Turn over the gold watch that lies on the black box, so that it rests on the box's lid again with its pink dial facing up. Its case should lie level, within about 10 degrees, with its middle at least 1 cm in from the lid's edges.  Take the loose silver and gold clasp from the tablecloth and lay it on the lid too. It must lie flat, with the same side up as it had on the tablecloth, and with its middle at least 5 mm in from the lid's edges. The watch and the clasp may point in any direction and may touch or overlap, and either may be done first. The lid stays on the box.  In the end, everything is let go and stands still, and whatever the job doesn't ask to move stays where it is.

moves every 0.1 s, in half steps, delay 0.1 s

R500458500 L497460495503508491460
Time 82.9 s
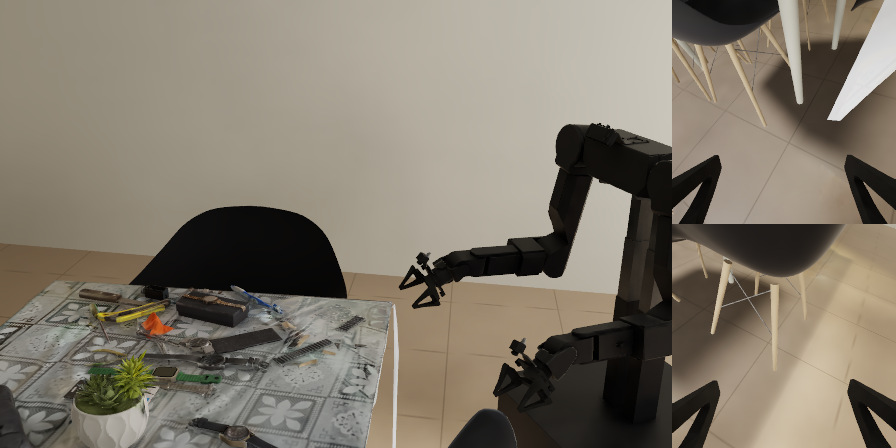C520 R547748786416551482470485594099e658728828 L593753652425554462466517592099e705727686

R502414494 L492416487506516481460
R496372494497498508500 L479360468497518489460
R491362495497498509500 L471342461496516492467
R486360498496498511500 L478358472499516489483
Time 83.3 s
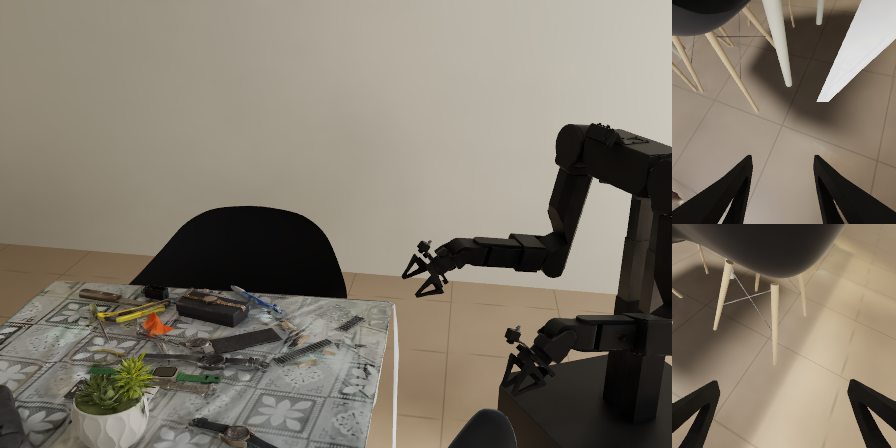C520 R549737786418555483470485594099e657727828 L593742652432569475479515597043e702723677

R491364495497498509500 L483370473501516485495
R492368497497498508500 L485368470501514485500
R493366496497498509500 L483368467500514487500
R494368498499498510500 L484372472501514485500
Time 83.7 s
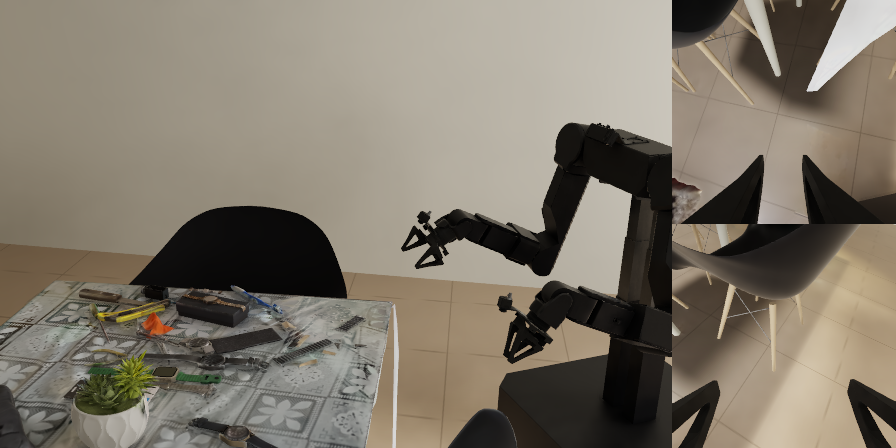C520 R548714786418554483471486595099e648725827 L591720650441580487495512599030e691713663

R496370494497498509500 L487378470499512483500e470358355
R497370497497498508500 L485386474500514481500e494296321
R497370497498498508500 L507400446483514469500
R496370499499498510500 L497396459494512473500
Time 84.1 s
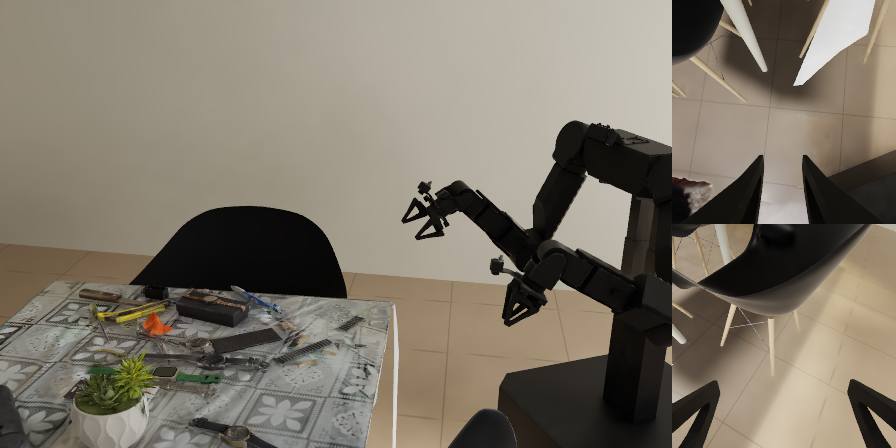C520 R548693786418554483471486595099e636721826 L589696648451587498508507599030e684686639

R499374497499496510500 L488400479500514475500e471300440
R499376497499498508500 L493400464496508475500
R499376497500498506500 L497396451494504475500
R499378508516496509500e373230713 L494400460498506474500e473306510
